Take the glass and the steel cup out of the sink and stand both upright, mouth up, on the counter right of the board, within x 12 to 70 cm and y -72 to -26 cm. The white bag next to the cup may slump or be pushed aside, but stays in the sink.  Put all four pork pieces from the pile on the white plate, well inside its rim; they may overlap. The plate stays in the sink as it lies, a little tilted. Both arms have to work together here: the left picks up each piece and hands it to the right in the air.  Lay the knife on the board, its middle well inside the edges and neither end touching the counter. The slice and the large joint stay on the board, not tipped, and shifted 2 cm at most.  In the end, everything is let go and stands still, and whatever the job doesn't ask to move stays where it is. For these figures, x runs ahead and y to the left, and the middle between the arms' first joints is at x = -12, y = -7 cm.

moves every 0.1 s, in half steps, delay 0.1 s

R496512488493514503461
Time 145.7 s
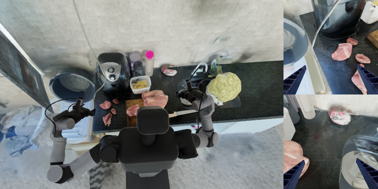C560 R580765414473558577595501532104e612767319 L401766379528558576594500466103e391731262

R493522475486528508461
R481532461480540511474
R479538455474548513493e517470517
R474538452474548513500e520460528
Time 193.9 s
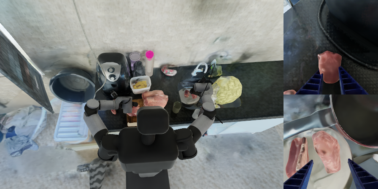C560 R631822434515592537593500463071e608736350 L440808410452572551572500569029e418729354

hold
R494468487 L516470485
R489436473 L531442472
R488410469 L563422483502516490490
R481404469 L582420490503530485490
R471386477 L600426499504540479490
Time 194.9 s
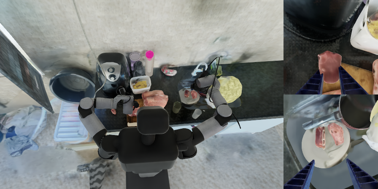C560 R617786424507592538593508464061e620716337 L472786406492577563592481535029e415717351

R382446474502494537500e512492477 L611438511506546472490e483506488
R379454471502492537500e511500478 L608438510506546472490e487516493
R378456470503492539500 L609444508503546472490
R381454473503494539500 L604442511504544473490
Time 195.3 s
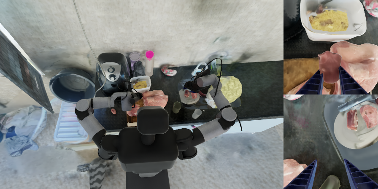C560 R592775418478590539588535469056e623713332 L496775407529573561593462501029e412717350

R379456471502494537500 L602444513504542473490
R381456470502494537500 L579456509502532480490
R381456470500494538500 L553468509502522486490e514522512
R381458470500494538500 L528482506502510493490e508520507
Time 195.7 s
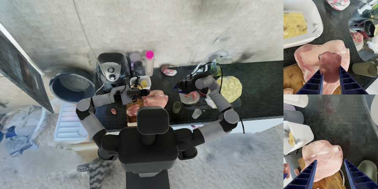C560 R566765412452579538576559473056e624712328 L514765408556566550582449475029e413718351

R379458471502494537500 L508494504
R381458470502494537500e503526503
R381458470502492537500e500536510
R412470476500494528500
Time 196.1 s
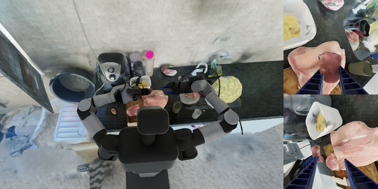C560 R541755407430562537557579476056e625715328 L517764409559564549581447473029e414721352

R441480484499496518500
R472490494500498510500
R492498496
hold
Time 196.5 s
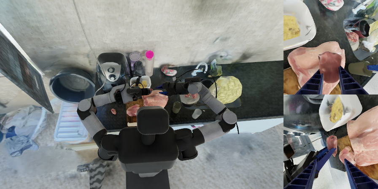C560 R530751404422553535548585478056e624718330 L517764409559564549581447473029e414721352

hold
hold
R476522512
R450540524
R436548526
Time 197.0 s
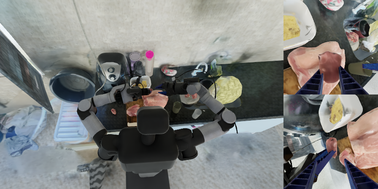C560 R527754406423553535548585478056e623720332 L517764409559564549581447473029e414721352

R440544528
R451536522
R463526517
R480512511502502499460
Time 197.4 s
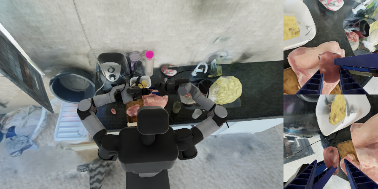C560 R516763410422553535548585478056e617727341 L517764409559564549581447473029e414721352

R495504504500502500460
R500500500500500500460
R500498500500500500476
R498498501500500500482
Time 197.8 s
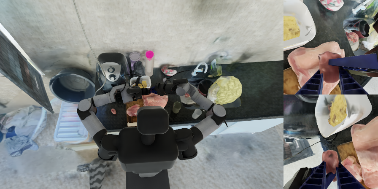C560 R514764411423553535548585478019e616728343 L517764409559564550580447473029e414721351

R498498501500500500482
R498498501500500500482
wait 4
L500500497500500500528
L500500497500500500528
R499498498500500500483 L503500497500502500523
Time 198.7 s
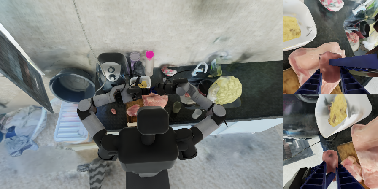C560 R514764411423553535548585478018e616728343 L516764409558564550581448473051e414721351

R499498498500500500483 L503500497499502498505
R499498498500498500483 L505500496
L505500496
L503502497
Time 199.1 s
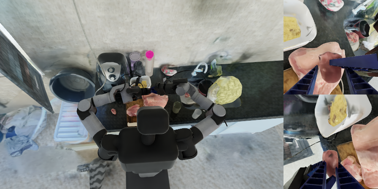C560 R514764411423554535549584478018e616728343 L516763409559564550581447473055e414720351

R518498522 L483484483
R535496544 L462466466
R577504551505512481490 L432486460496484508508
R603514538509518460490 L413516459491468518508
